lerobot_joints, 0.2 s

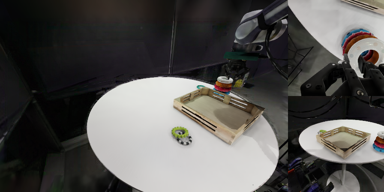R joints -13 22 -8 -105 1 127 51, 594 -230 100, -1 1 -100, 95 32 -1, 23. Camera 283 553 379, 77 -41 -49, -49 -87 -4
{"j1.pos": -13.3, "j2.pos": 22.3, "j3.pos": -8.5, "j4.pos": -105.4, "j5.pos": 0.6, "j6.pos": 127.4, "j7.pos": 51.1, "grip.pos": 26}

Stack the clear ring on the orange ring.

{"j1.pos": -13.0, "j2.pos": 22.5, "j3.pos": -8.7, "j4.pos": -106.0, "j5.pos": 0.1, "j6.pos": 128.9, "j7.pos": 51.6, "grip.pos": 0}
